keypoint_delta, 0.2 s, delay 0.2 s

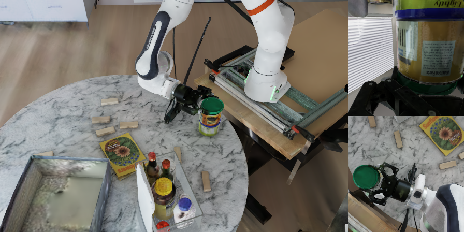R 154 877 872, 85 -2 -53, 53 -2 85, 82. Camera 1018, 0 73 68, 100 0 0

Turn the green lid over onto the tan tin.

R497499502524500535480503468
